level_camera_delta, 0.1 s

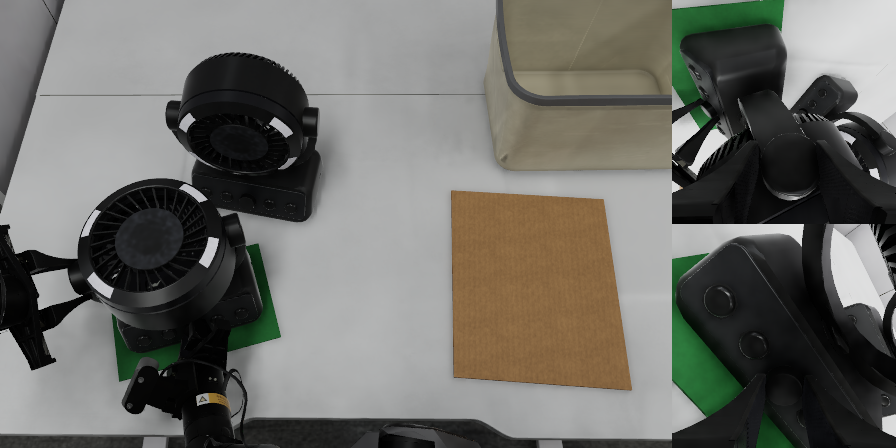R -214 810 240, -30 46 84, 47 -69 55, 27. L -336 673 265, 45 72 52, -33 -41 85, 39. Camera 854, -1 89 45, 100 2 0

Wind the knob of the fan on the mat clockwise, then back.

R500500500500500500496 L500500500500500500481
